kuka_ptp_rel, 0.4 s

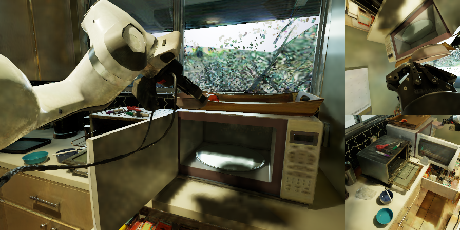R joints -116 76 115 -116 -101 123 57, 570 -405 381, 74 -39 -55, 59 78 23, 5. Camera 32 -610 437, 86 48 -18, 49 -87 -1

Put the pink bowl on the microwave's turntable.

PTP_REL {A1 1.47, A2 4.98, A3 -8.10, A4 5.61, A5 -6.02, A6 6.35, A7 -2.69}
GRIP(0.1)
